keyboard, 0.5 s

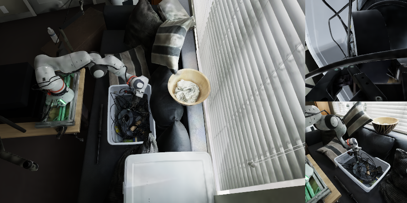R -211 1615 716, -41 54 -74, 49 81 32, 52. Camera 1707, 0 89 45, 100 0 0

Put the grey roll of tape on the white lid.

> a3 r110 s1 x42
